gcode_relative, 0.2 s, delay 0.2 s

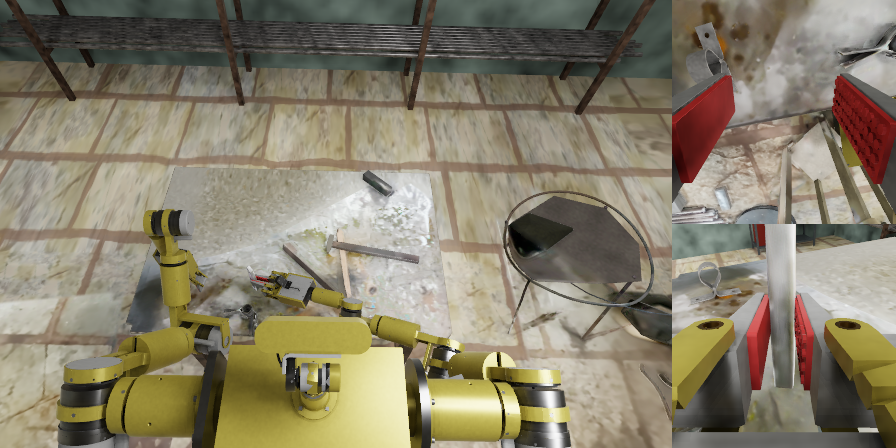R 468 221 118, 34 89 -29, 93 -37 -4, 14. L 419 413 178, 0 0 -100, -23 -97 0, 56. Camera -143 -24 1363, 56 -1 -83, 1 -100 2

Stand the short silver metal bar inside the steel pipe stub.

T1 G91 G1 X-6.1 Y2.2 Z-0.5 A0.4 B-0.4 C0.5 S8.8
T2 G91 G1 X0.0 Y0.0 Z0.0 A0.0 B0.0 C0.0 S57.1
